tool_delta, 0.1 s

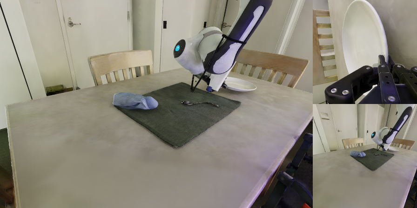R 339 288 765, 74 54 40, -47 84 -27, 7. Camera 322, 2 47 88, 100 -4 0

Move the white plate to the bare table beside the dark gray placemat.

R490505508500496499493
